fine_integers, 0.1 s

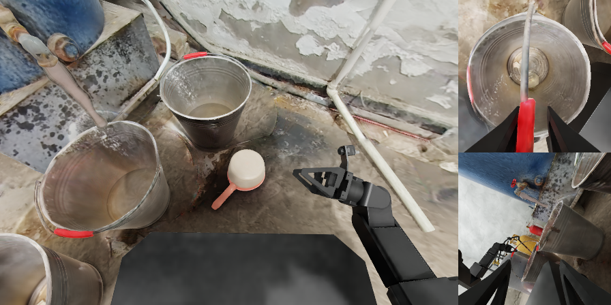R 424 -142 369, 30 94 15, 39 2 -92, 56. L 146 582 457, 17 0 -99, 40 -91 7, 30. Base. Camera 220 24 823, 50 2 -87, 1 -100 -1
42395,-14199,36887,-14426,-457,-5563,5555,14606,58154,45660,30274,6498,2533,2976,0,0,0

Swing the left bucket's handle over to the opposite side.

42399,-14195,36882,-14432,-457,-5571,5622,16620,54656,44978,30598,6697,3166,3042,0,0,-4
